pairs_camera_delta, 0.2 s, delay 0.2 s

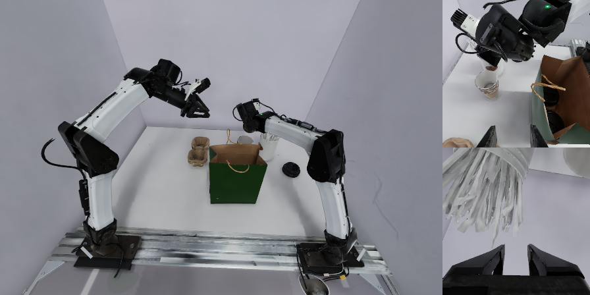R 195 -132 816, 42 -24 88, -90 2 43, 25. L -57 -134 613, 84 33 43, 11 66 -74, 30. Camera 696, 3 -74 -67

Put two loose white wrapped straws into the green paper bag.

R: position x=+5 y=+5 z=+23 rotation rx=-1.4 ry=-1.4 rz=-0.8 grip=+1 | L: position x=+0 y=+0 z=+0 grip=-1
